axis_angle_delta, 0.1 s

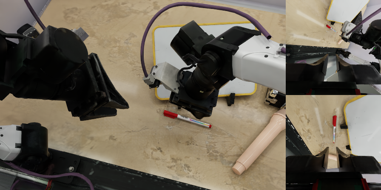R 207 -56 106, 7 17 -98, 100 -4 7, 26. L 100 117 231, 50 -47 -73, 33 -68 66, 29. Camera -137 4 696, 50 12 -86, 25 -97 1

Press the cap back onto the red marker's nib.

done
